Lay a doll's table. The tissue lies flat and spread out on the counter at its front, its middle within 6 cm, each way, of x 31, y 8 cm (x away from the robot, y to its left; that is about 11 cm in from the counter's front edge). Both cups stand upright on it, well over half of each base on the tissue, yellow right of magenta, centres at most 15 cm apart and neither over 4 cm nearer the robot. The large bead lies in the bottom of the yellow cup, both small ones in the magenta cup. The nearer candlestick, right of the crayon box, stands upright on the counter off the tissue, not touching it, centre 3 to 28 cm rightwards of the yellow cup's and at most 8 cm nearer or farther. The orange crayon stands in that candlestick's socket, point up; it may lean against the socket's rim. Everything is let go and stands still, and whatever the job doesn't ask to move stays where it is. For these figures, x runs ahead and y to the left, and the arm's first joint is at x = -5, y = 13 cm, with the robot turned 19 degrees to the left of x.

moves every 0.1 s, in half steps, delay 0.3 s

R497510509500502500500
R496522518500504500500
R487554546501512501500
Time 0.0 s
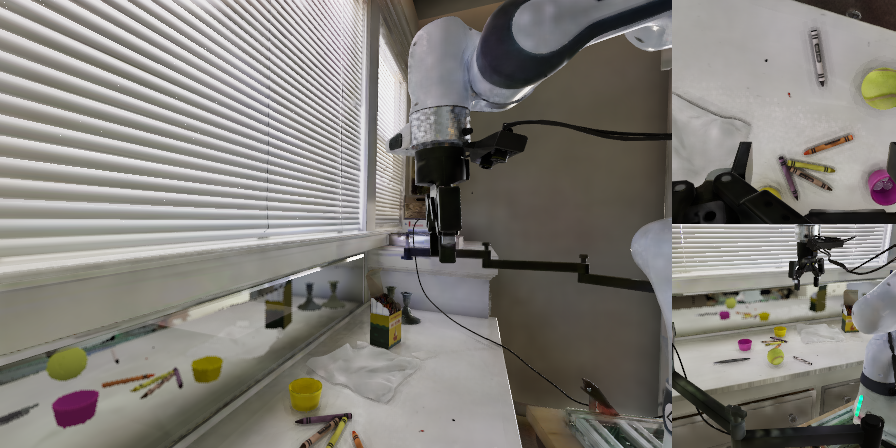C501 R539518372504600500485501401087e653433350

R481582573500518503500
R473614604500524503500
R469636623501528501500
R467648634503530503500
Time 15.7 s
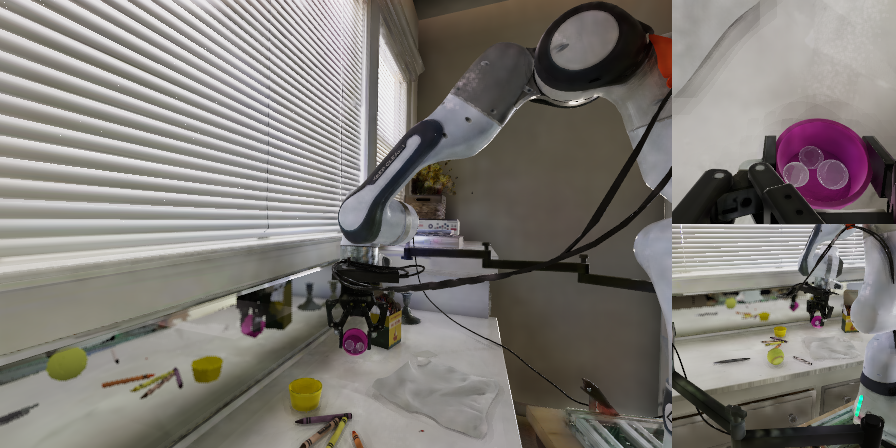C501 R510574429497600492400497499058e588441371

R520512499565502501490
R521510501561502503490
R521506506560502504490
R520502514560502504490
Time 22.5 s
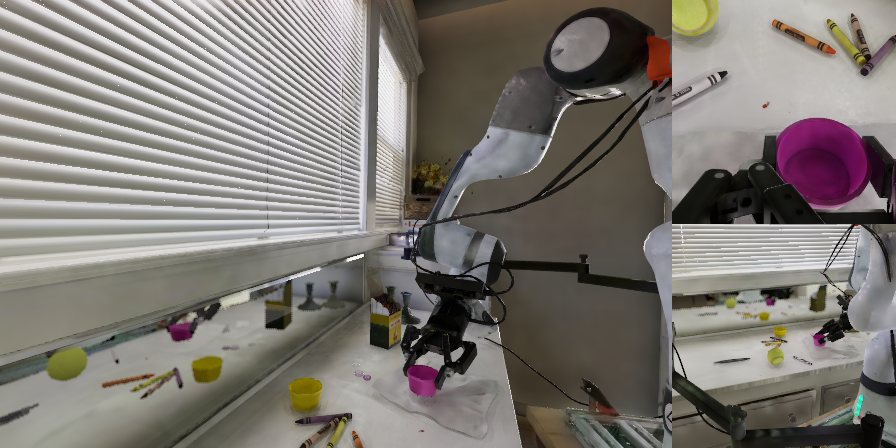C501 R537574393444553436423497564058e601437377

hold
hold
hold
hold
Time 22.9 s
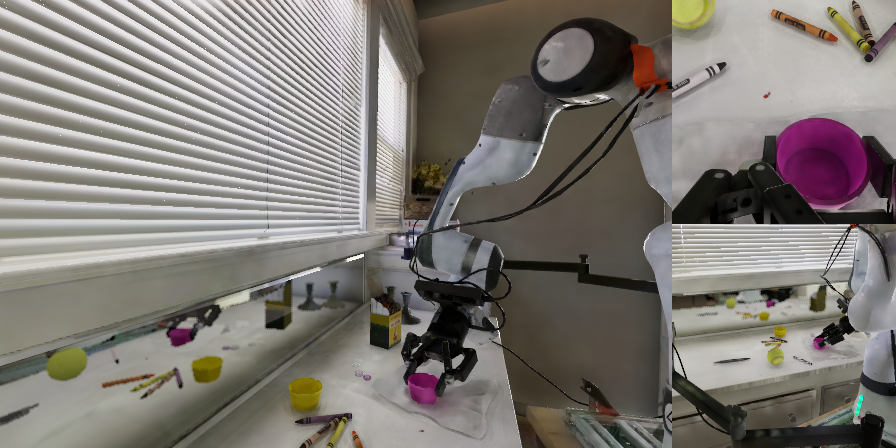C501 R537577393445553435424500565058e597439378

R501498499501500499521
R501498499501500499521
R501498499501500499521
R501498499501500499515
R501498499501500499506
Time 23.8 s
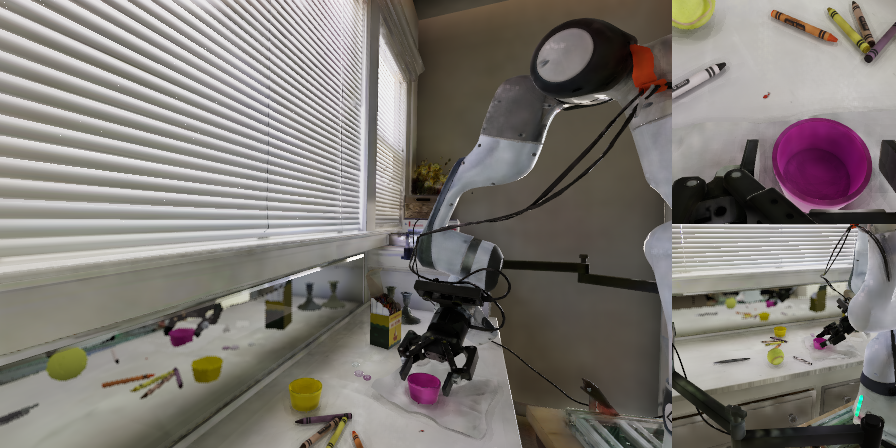C501 R537577393445553435424500565080e597439378

R503496500
R503496500
R503496500
R509484503
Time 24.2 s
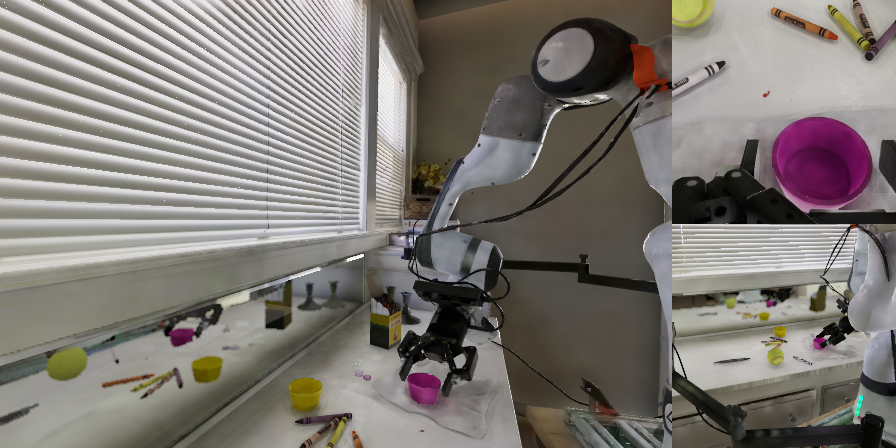C501 R537577393445553435424500565080e597439378

R513472510
R530448520
R542428531
R519418529506494500486
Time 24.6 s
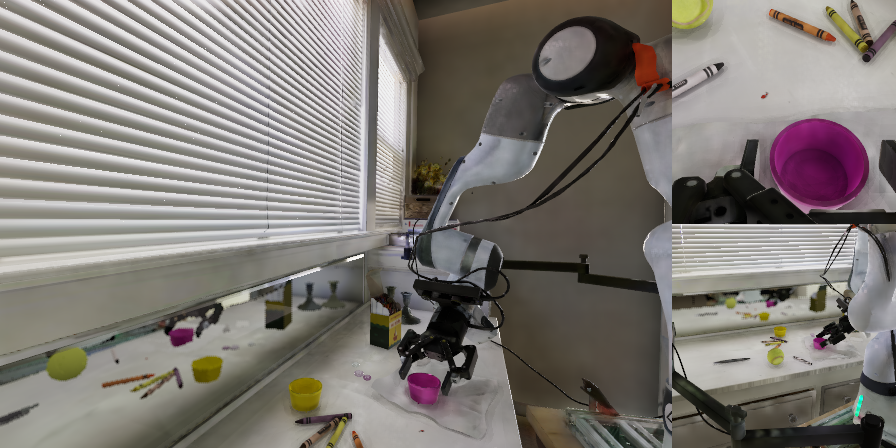C501 R537576393445553436424500565080e598438378

R491414521511490500486
R438444499528480496469
R395476483541470492479
R352508465555458486468
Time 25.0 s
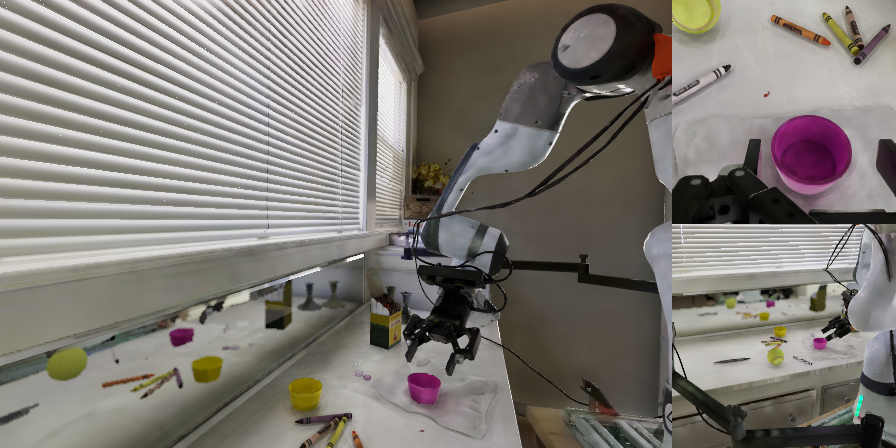C501 R541568398446555436423500564072e606435375

R328530455565452481477
R323542460565450481480
R331548467562454481490
R359552483552460483493
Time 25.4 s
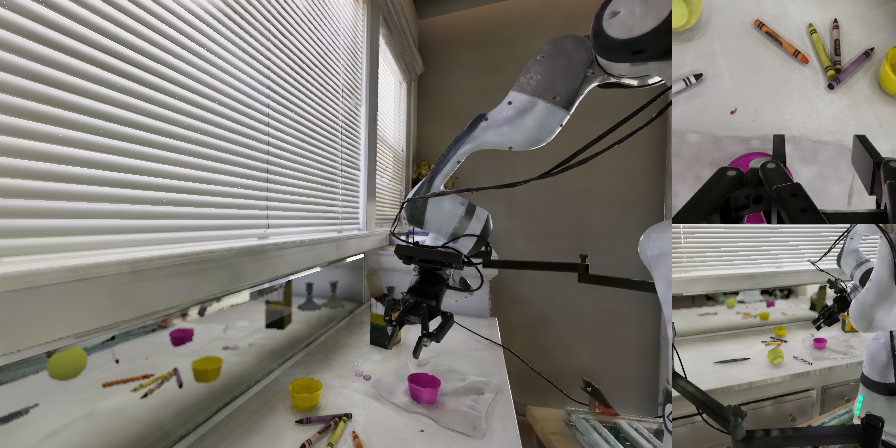C501 R526562396455569444416489553043e611432369

R382556496543466483500
R417554504529476486500
R439548509521482490500
R466540509511488491500
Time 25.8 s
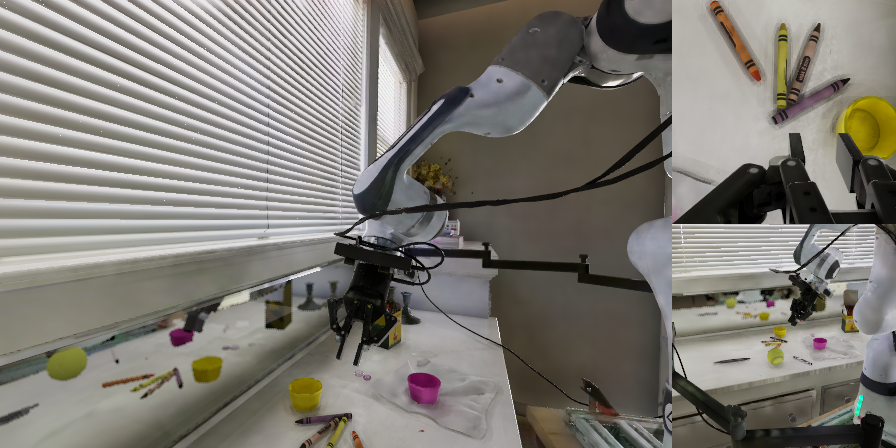C501 R502564389471587461406482529026e601434364

R483534509507492493500
R492528506503494494500
R497526503501494493500
R499526501501494493500
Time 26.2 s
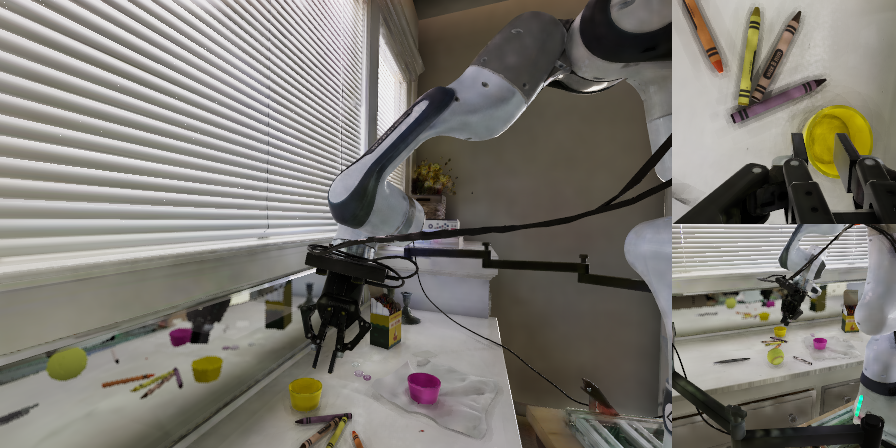C501 R493567389476592469404482521025e593437363

R499526501501494493500
R497524500500494494500
R497520497498496496500
R497510497
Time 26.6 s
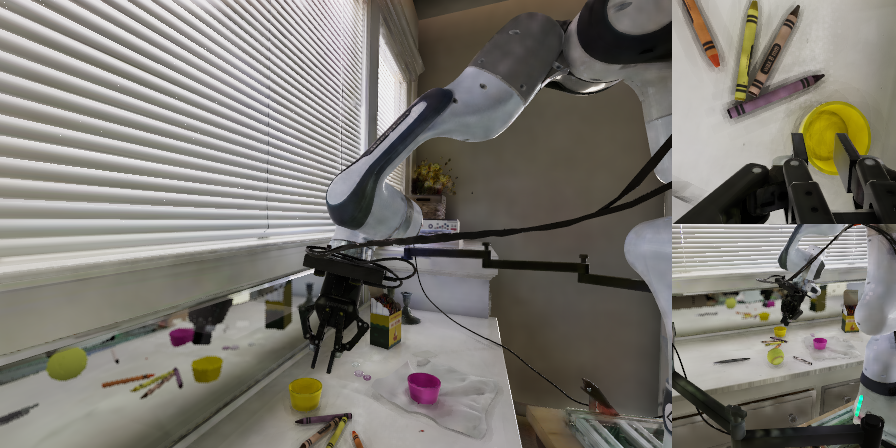C501 R493568390477593470404482520025e592438363

R501502499
R503494500
R504492498
R504492498
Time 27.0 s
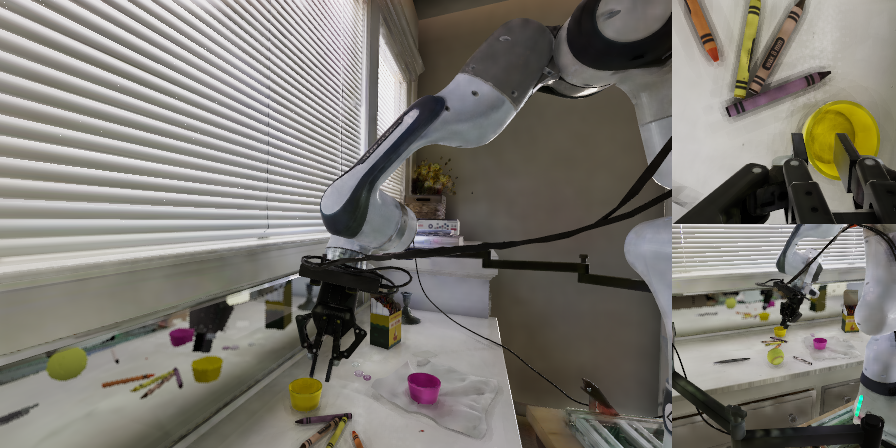C501 R492571390479593471403484518025e589439363

R504494496
R504494496
R504494496
R504494498
